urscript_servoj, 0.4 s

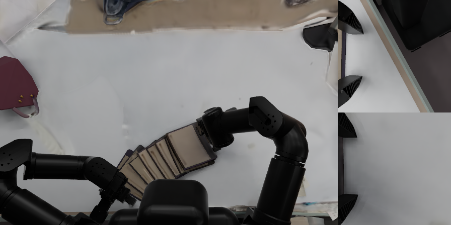R joints 62 -160 -36 -107 132 -33 -33, 437 -169 -10, 4 -9 -99, -91 -40 0, 94. L joints 63 122 36 -142 -42 -30 -54, 192 202 -1, 0 0 -100, 51 86 0, 76. Camera -18 -4 1198, 44 1 -90, -1 -100 -2
servoj([1.0806, -2.7991, -0.6310, -1.8633, 2.2986, -0.5675, -0.5718]) # right
rq_move(0) # right
servoj([1.0925, 2.1337, 0.6207, -2.4858, -0.7325, -0.5321, -0.9456]) # left
rq_move(50) # left

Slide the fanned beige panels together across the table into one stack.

servoj([1.1016, -2.8117, -0.6693, -1.8737, 2.3126, -0.5794, -0.5847]) # right
rq_move(52) # left
